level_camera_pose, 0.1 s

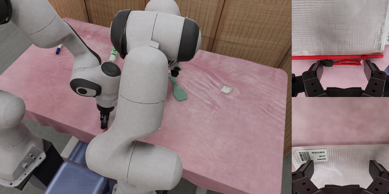R 14 928 787, -42 90 -3, 6 0 -100, 85. L -189 924 568, -21 98 -2, 7 -1 -100, 63. Camera 943, 0 80 60, 100 0 0
R504732447458590497506500400085 L453731392479598498507499400063

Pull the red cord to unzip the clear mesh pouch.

R504733447458591497506500400085 L453731390479598498507499400051
